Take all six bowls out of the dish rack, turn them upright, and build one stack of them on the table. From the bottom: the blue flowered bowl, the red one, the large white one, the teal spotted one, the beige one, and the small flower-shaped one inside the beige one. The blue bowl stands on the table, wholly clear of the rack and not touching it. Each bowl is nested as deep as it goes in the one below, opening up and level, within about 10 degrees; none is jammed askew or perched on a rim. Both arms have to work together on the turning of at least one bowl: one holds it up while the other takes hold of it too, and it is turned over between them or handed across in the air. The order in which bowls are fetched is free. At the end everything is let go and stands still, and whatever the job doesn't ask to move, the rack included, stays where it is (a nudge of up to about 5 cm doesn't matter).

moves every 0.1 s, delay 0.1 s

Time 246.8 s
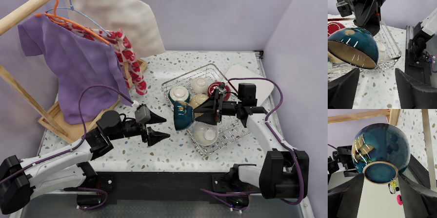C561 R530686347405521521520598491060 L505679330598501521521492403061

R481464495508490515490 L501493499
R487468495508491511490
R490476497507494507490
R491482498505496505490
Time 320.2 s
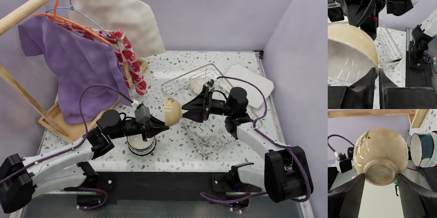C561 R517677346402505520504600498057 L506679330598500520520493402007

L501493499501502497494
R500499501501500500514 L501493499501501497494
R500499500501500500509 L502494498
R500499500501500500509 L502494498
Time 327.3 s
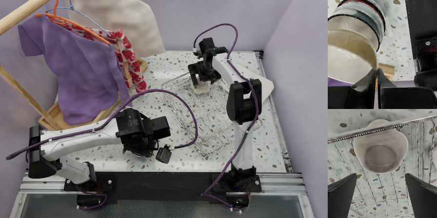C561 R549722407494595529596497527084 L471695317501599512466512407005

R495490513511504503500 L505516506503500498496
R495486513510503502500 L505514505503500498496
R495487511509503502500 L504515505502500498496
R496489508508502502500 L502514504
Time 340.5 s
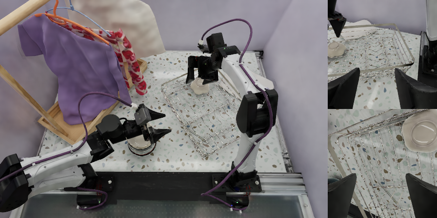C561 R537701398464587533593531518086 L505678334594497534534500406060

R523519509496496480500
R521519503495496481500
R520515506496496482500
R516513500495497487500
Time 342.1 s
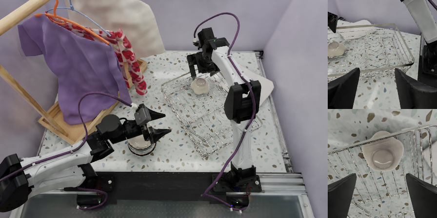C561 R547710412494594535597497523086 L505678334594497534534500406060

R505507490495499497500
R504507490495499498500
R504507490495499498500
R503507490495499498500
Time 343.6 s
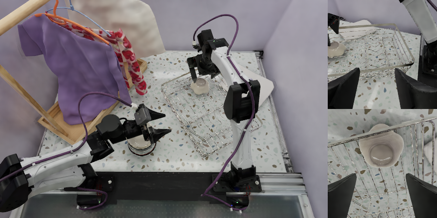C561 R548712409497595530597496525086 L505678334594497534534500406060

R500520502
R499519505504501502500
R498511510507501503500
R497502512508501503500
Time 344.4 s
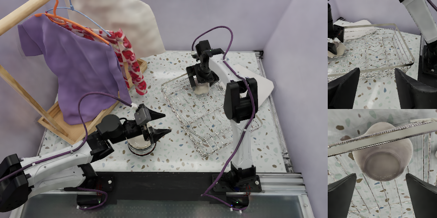C561 R548726407497596526597496525086 L505678334594497534534500406060

R498495508506501503500
R498495507505501503500
R499496507505501502500
R499495508506501502500
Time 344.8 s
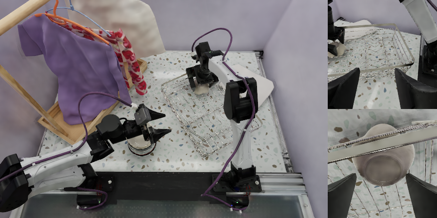C561 R548728407497596527597496525086 L505678334594497534534500406060

R499495508505501502500
R499494507505501502500
R498491508505501503500
R498491508505501503500
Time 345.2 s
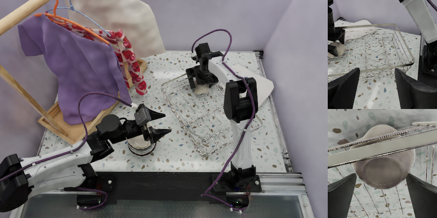C561 R548729407497596527597496525086 L505678334594497534534500406060

R498491507505501503500
R499491507505501502500
R499491507505501502500
R499490506504501502500
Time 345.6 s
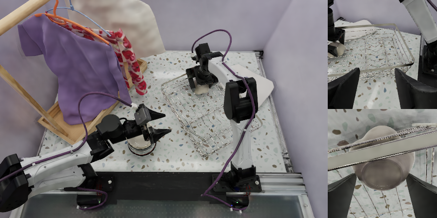C561 R548729407498596528597495525086 L505678334594497534534500406060

R499490506504501502500
R499489505504500502500
R499490504503500502500
R499492502
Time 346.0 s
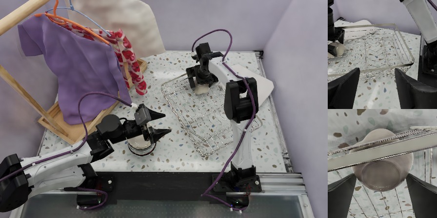C561 R548728409497595530597496524086 L505678334594497534534500406060

R500496500
hold
R501502498
R501502498
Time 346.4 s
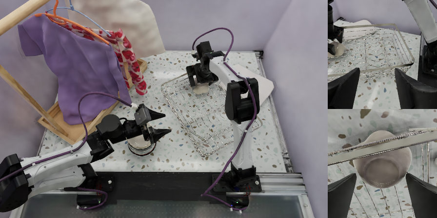C561 R548727409495595532597497524086 L505678334594497534534500406060

R501502498
R501502498
R501502499
R501502499
R501502499
R501502498
R500502499
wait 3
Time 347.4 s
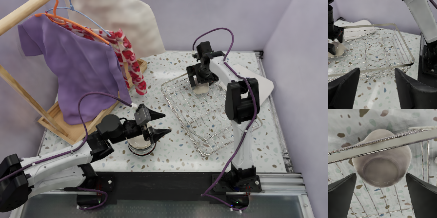C561 R548727409495595532597497524086 L505678334594497534534500406060

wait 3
R500502501
R500502500500500500495
R500503500500500500495
R500503500500500500491
R500503500500500500494
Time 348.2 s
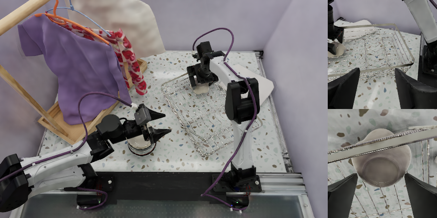C561 R548727409496595532597497524081 L505678334594497534534500406060

R499503500500500500490
R499503500500500500490
R499503500500500500491
R499503500
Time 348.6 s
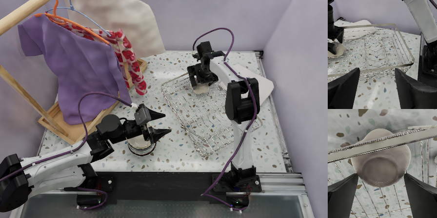C561 R548727409496595532597496524079 L505678334594497534534500406060

R499503500
R499502500
R499503500
R499502500
R499502500
R500502500
R500502500
R500502500
R499502500
R500502500
R500502500
R500502500
R500502500
R500502500
R500502500
R500502500
R500502500
R500502500
R499502500
R500501499
R500500499
R501498498
R501497497
R502495495
R503492494
R504490491
R505487489
R506480487
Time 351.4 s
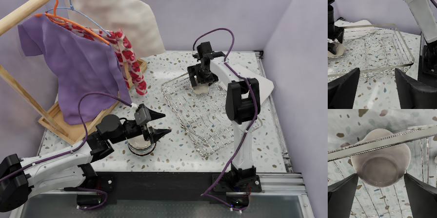C561 R548727409495594533597496524079 L505678334594497534534500406060

R507473485
R506458486
R507444485
R505430484499500502490
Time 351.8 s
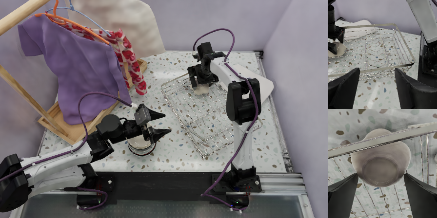C561 R549726407496595531597496524079 L505678334594497534534500406060

R501420488501500504490
R497424481501501510490
R493430474500502515490
R488443461498502520490
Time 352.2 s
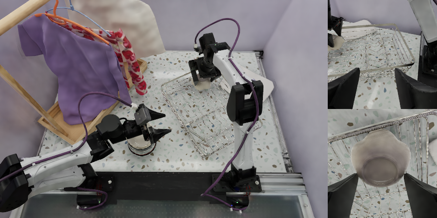C561 R548712406492595530597500524079 L505678334594497534534500406060

R484451456497502525490
R480459451496502528490
R476463453496502530490
R474462459498502531490
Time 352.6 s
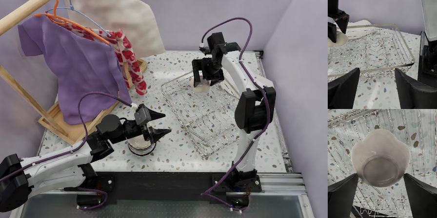C561 R545704393474593525596521519079 L505678334594497534534500406060

R472461462500502532490
R471459463501502533490
R470459463501502534490
R470458464501501534490
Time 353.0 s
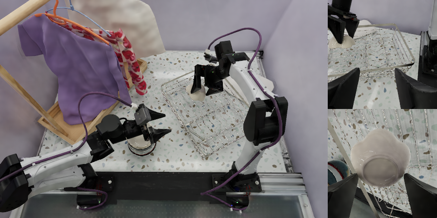C561 R539700381452585522588546513079 L505678334594497534534500406060

R470458465501501535490
R470457464501501535490
R471457464501501535490
R471455464501501535490
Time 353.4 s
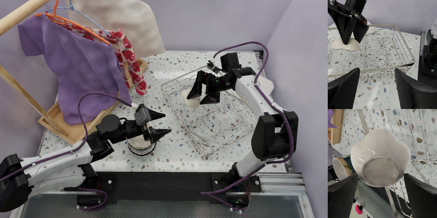C561 R532696369432570522572569506079 L505678334594497534534500406060

R472454465502501535490
R472454466502500535490
R472454465502500535490
R471453465502499535490
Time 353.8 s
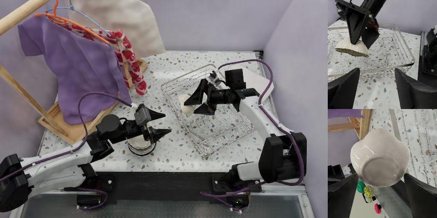C561 R526692358417549526551586499079 L505678334594497534534500406060

R471453464502498535490
R473452468503498532490
R475453473504498529490
R482456483506498521490
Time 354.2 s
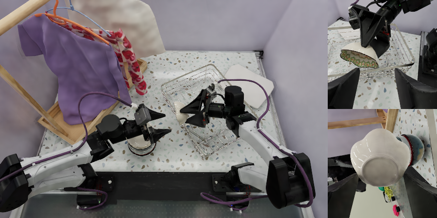C561 R518688346407525527524597494079 L505678334594497534534500406060

R484461489506499517490
R486466493506500513490
R488474494506501510490
R488479497506501507490
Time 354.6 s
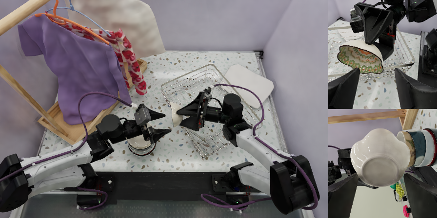C561 R513683342404511525510599493079 L505678334594497534534500406060

R489481501506502505490
R489483503506502503490
R490486503505502502490
R490488504505502502490
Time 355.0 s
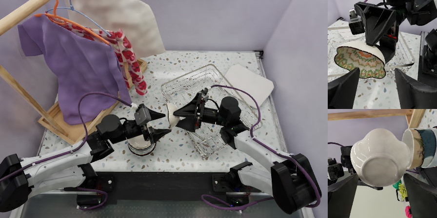C561 R510681340403507525506600495079 L505678334594497534534500406060

R489488505505502502490
R490488505505502502490
R492487505505502501490
R494486506506502502490
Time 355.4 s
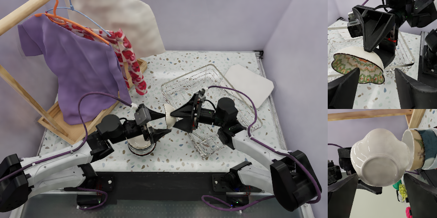C561 R507682340404508525507600494079 L505678334594497534534500406060

R495485505506502502490
R496485505506501502490
R497485505506501502490
R497484505506501502490
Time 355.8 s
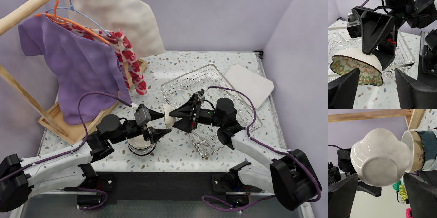C561 R506682340404508526507600494079 L505678334594497534534500406060

R497484504506501502490
R497484504505501502490
R498486503505500502490
R499490502504500501490
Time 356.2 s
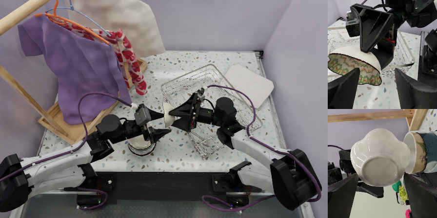C561 R506680341404507527506600496079 L505678334594497534534500406060

R500495501
hold
hold
hold
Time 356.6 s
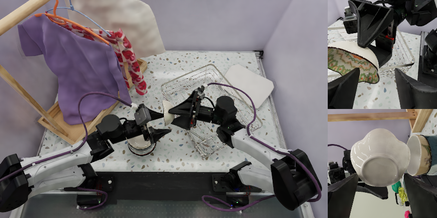C561 R506678341404505527505600498079 L505678334594497534534500406060

hold
L499500500499498499462
L499501499498497497462
L498501499497496496473
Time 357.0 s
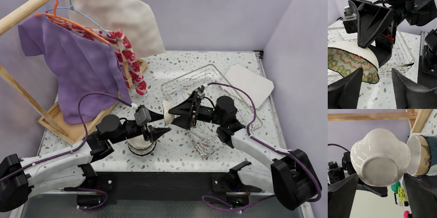C561 R506678341404505527505600499079 L505678333594497533533500406036

L497502500497495496500
L496505501497496497477
L497506502497496498477
L497507502498497499487
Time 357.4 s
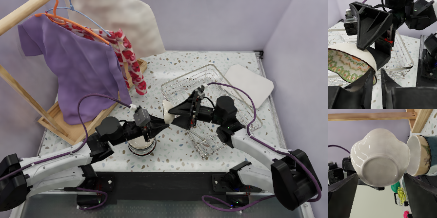C561 R506678341404505527505600499079 L505677333593495536536498407008

L498507500
L498507500
L498506500
R500499500499501501514 L498505500
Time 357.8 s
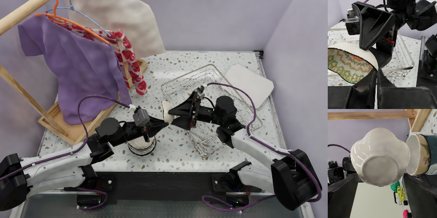C561 R505679341404506526506600499078 L505677333593494537537497407003

R500498500500501501509 L499504501
R501498501500501501508 L499504501
hold
hold
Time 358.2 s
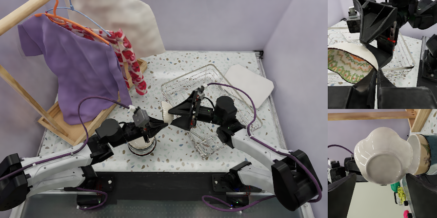C561 R505678341404506527506600499086 L505678333592494538538496408003

hold
R504499500 L499501499500501502497
R509499501 L498501499500502504497
R520498501 L495503497501503510497
R530499502 L493504495502504516497
R536501500 L490505493502506523497
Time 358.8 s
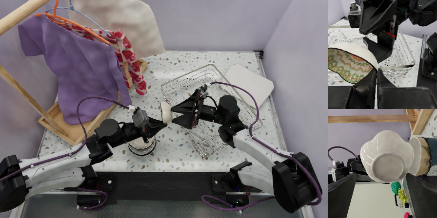C561 R509676343405504530504600500086 L503679333592497538538497408003

R537505496497496498500 L488502493504507526497
R535510494494494497500 L486501492505508528497
R533511494493492497500 L484504491505509529497
R532509494493492498500 L483508490505509531497
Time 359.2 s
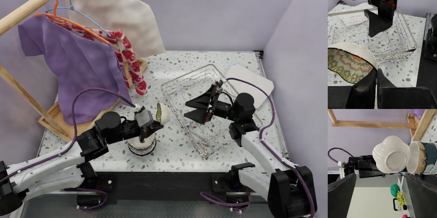C561 R522673346406501534503600504086 L500680331592517534534507406003

R531505495494492498500 L482509490505509531497
R523504494495492499500 L482510490504509531497
R514506493495492499500 L481511491504509532497
R505509491494492499500 L480511490504509532497
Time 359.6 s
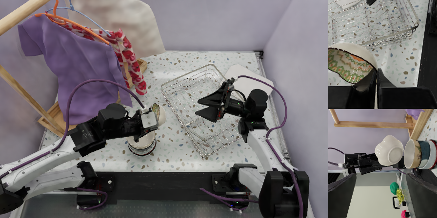C561 R531671347406502533504600504086 L495681330586541530524519405003

R502511493493494500500 L479509491505509531497
R501510495493495500500 L478508491505508531497
R501510497493496500500 L477507492505508531497
R501510498493497500500 L477505493505507531497
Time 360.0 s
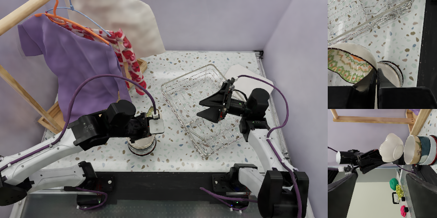C561 R532671346405503530504600504086 L490683327574563525510526404003

R501510498494497500500 L476505494505507531497
R500508499495498500500 L476504494505507531497
R500505499496498500500 L475504494505507531497
R500503499 L474504494505507531497
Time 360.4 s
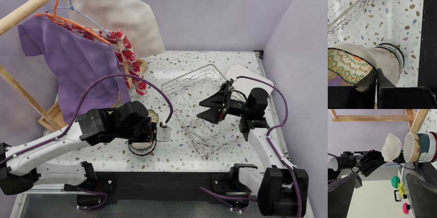C561 R532673346404504528504600500086 L486685324555580523495531405003

L472503495505507531497
L472502495505506530497
L473501496505506529497
L478500498504504522497
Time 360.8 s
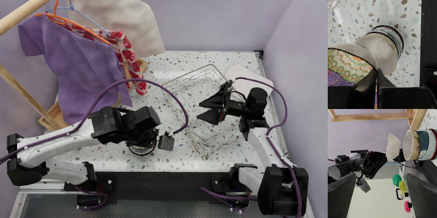C561 R532674345404504527504600498086 L481687322534591523481531407003

L480499499504504519497
L481499500503503517497
L485497500503503514497
L488499500502503512497
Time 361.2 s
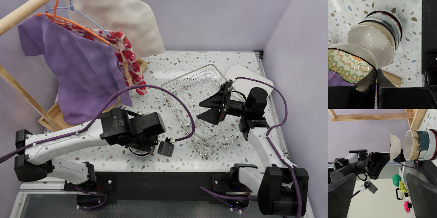C561 R532674345404504527504600498086 L477688321520595525473530408003

L488500500502503511497
L490500500502503509497
L491502500502502508497
L492501501501502507497
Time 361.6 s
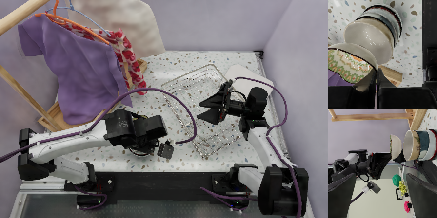C561 R532674345404504527504600498086 L476689321516595526471530409003

L492502501501502507497
L492502501500502506497
L492502501500502506497
L492502500500502506497
L492502500500501506497
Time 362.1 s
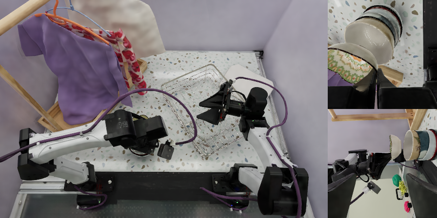C561 R532674345404504527504600498086 L476688321516595526470530410003

L492502500500501506497
L493501500500501505497
L495500500500500503497
L497499500
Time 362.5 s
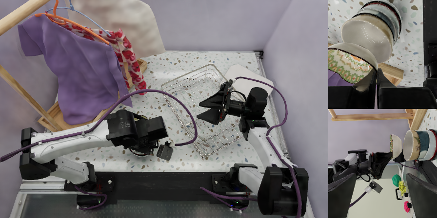C561 R532674345404504527504600498086 L474689321511596526468528410003

hold
hold
hold
L502499500
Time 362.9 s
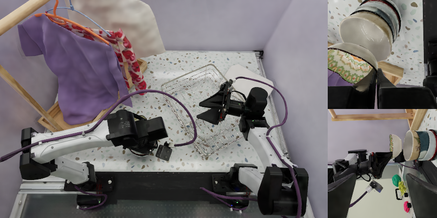C561 R532673345404504527504600498086 L473689321510596526467528410003

L502499500
hold
L502499501
L502499501
hold
L502502501
L503505502
L503512503500501498497
L505519505499502497497
L504526504499502497497
L504525503499501496497
L505519501499501495497
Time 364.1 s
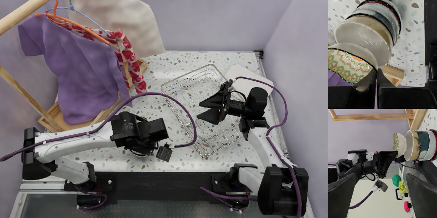C561 R532673345404504527504600498086 L473695322508596526466527410003

L506515500500501494497
L505512500500501494497
L504511500499501495497
L503509500499501496497
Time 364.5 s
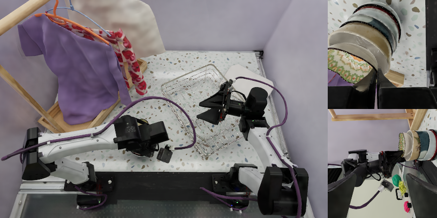C561 R532673345404504527504600498086 L474700322509596526466528410003

L503509499499501496497
L502511499499500496497
L501510499499500496497
L501508499499500496497
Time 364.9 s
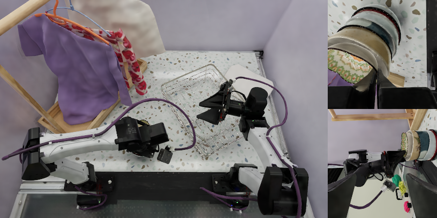C561 R532673345404504527504600498086 L474702323509596526466528410003

L502505499499500496497
L501503499499500496497
L501503499499500496497
L500503498499500497497
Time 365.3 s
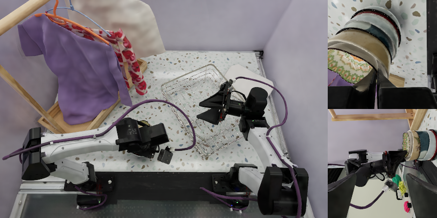C561 R532673345404504527504600498086 L475703323510596526466528410003

L500502498499500497497
L500502498499500497497
L500501499499500497497
hold
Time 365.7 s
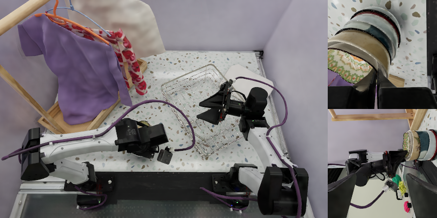C561 R532673345404504527504600498086 L475704323511596526466529410003

hold
hold
hold
hold
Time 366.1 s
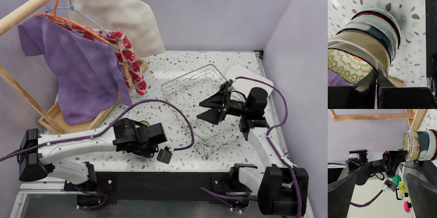C561 R532673345404504527504600498086 L475704322513596526467529410003

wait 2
L499501500500500501514
L499501500500500501510
L499501500500500501508
hold
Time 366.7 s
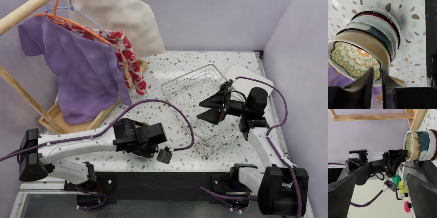C561 R532673345404504527504600498086 L475704322513596526467529410013

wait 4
L499499500
L499498499
L498490498
L497481496
L491473495
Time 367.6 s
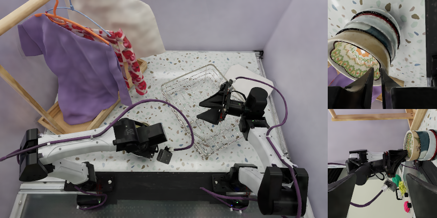C561 R532673345404504527504600498086 L475703322513596525467528410013

L487467495
L479470495500500500540
L475475496500500500540
L475479496500500500536
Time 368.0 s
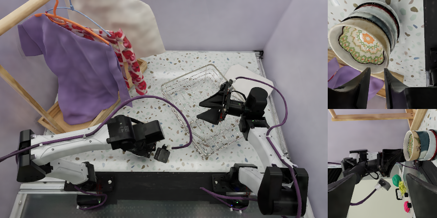C561 R532673345404504527504600498086 L472697322513596525467528410037

L479483497500500500510
L484487498499500501506
L487489499
L489490499
